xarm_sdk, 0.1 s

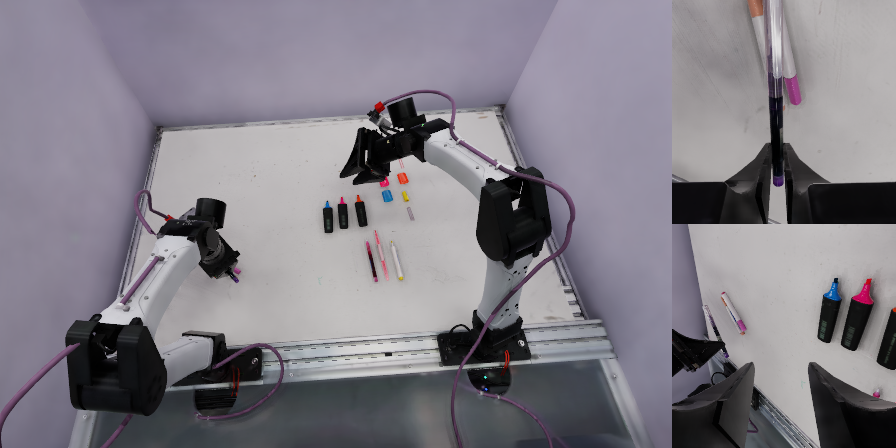R 398 -33 166, 24 73 -64, 8 -67 -74, 45. L 209 283 80, 26 18 -95, 65 -76 3, 9. Camera -137 27 889, 48 -2 -87, -7 -100 -2
right.set_servo_cartesian([398.1, -32.9, 165.7, -130.9, -12.7, -7.7])
right.set_gripper_position(434)
left.set_servo_cartesian([209.5, 282.5, 80.3, 178.2, -18.5, 40.9])
left.set_gripper_position(84)

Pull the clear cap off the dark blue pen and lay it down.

right.set_servo_cartesian([398.1, -32.9, 165.6, -130.9, -12.7, -7.7])
right.set_gripper_position(440)
left.set_servo_cartesian([224.7, 241.5, 100.1, 171.8, -15.2, 38.4])
left.set_gripper_position(0)
